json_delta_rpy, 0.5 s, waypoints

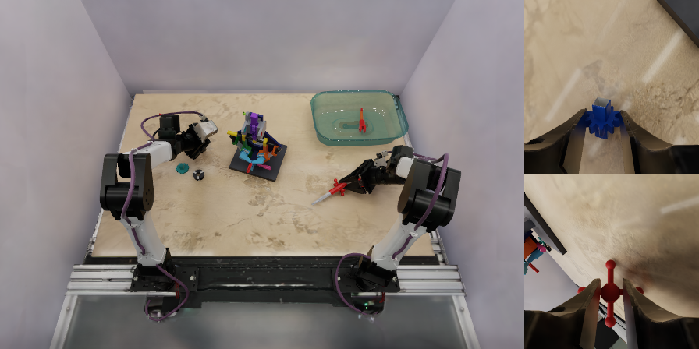R 323 -283 30, 35 61 -71, -54 -49 -69, 25. L 472 235 48, 59 -50 -64, -78 -57 -27, 35. Camera -155 12 954, 48 0 -87, 0 -100 0

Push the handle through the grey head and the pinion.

{"right": {"position": {"x": -1.5, "y": 1.4, "z": 20.3}, "rotation": {"roll": 0.6, "pitch": 0.2, "yaw": -0.1}, "grip": 0.00}, "left": {"position": {"x": -0.1, "y": 0.0, "z": 0.2}, "grip": 0.00}}
